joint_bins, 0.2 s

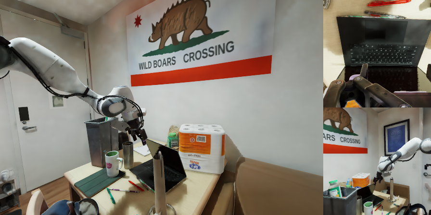R joints 3 17 -7 -110 5 146 -6, 696 -37 275, 31 2 -95, 5 100 3, 88. Camera 230 -627 566, 74 66 -11, 66 -75 -2

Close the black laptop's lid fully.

129 159 127 169 126 132 133 255
